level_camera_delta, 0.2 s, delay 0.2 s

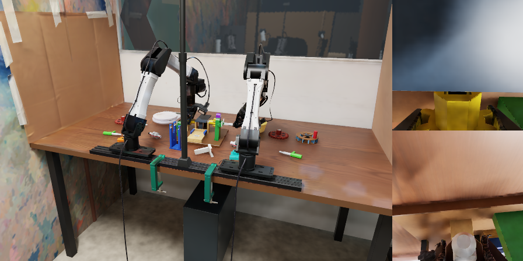R 206 499 1373, -55 82 14, -31 -5 -95, 20. L -35 507 1444, -2 100 0, -27 -1 -96, 44. Camera 575, 0 36 93, 100 0 0

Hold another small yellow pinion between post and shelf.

R494499502499499501480 L501498503501500502456
